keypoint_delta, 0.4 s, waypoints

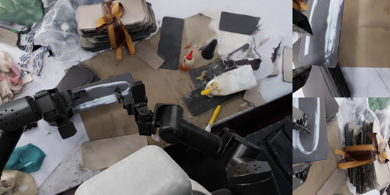R -84 897 259, -32 63 71, 95 15 29, 67. L -301 898 211, 4 95 32, -93 15 -33, 66. Camera 1023, 0 97 23, 100 0 0

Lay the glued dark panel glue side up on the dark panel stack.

R476504506490499486476501497 L490503491506500498494498504
